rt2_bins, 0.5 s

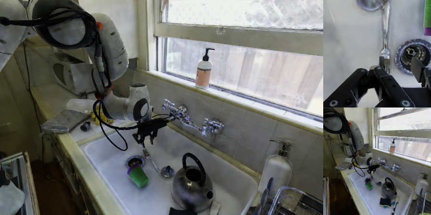R 580 37 -33, 10 -3 -99, -98 19 -11, 46. Camera 172 -539 559, 58 67 -46, 76 -65 2

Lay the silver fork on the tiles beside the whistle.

0 128 123 99 128 128 127 122
